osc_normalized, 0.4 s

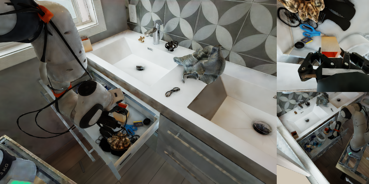R 469 -142 -182, 41 1 -91, -4 100 -1, 71. Camera 101 -487 447, 62 35 -70, 44 -89 -5

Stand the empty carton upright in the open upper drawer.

[-0.002, -0.002, -0.003, 0.000, 0.001, -0.004, -0.69]
